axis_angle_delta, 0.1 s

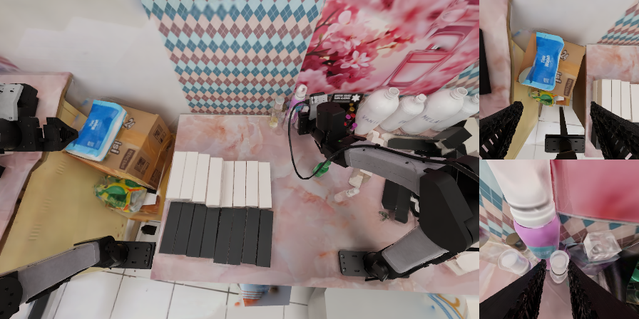R 489 -208 97, 84 17 -52, 20 -98 0, 31. L 274 445 314, 49 1 -87, 1 -100 0, 94. Camera 67 -3 705, 36 3 -93, 3 -100 -2

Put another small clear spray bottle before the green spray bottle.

right position: 0.2 -0.1 0.1; rotation: 0.89 -0.42 0.19 0.2; gripper: 3.1
left position: 0.0 0.0 0.0
